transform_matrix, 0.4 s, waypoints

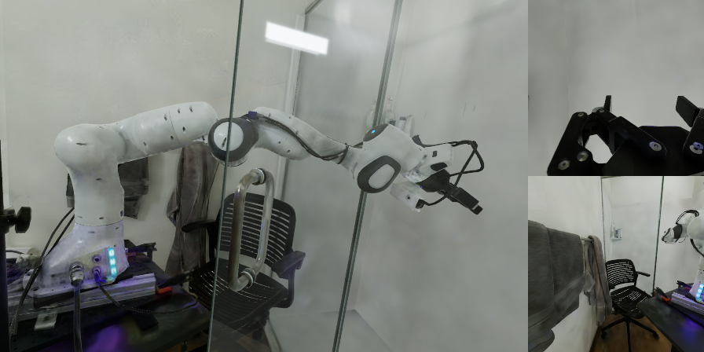R 703 -698 417, 62 -60 -50, 74 66 12, 87. Camera -206 -752 545, 73 66 -15, 68 -73 11
matrix: -0.262 0.738 0.622 0.703 0.442 0.665 -0.602 -0.698 -0.858 0.117 -0.500 0.417; gripper: 0.087

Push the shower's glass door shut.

matrix: -0.258 0.738 0.624 0.702 0.441 0.664 -0.604 -0.698 -0.860 0.119 -0.497 0.419; gripper: 0.088
